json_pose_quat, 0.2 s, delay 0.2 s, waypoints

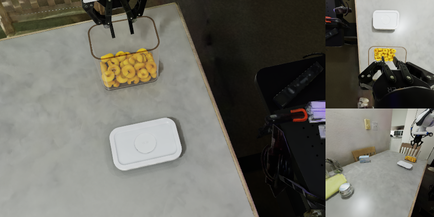R 505 -356 182, -1 23 -97, 100 -3 -2, 38. Camera 554 161 819, -12 -43 -90, -96 27 0
{"arm": {"position": [0.505, -0.356, 0.182], "rotation": [0.088, -0.712, -0.692, -0.077], "gripper": 0.038}}

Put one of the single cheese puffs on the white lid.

{"arm": {"position": [0.510, -0.345, 0.120], "rotation": [0.085, -0.713, -0.692, -0.076], "gripper": 0.037}}
